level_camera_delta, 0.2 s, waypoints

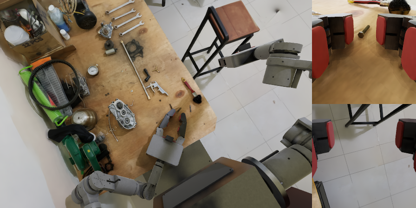R 397 829 389, 14 92 37, 94 -24 26, 106. L 136 1033 131, 37 26 89, 92 5 -39, 45. Camera 1056, 1 98 18, 100 -1 0

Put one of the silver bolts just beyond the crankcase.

R500500500500500500501 L501500502500500500503
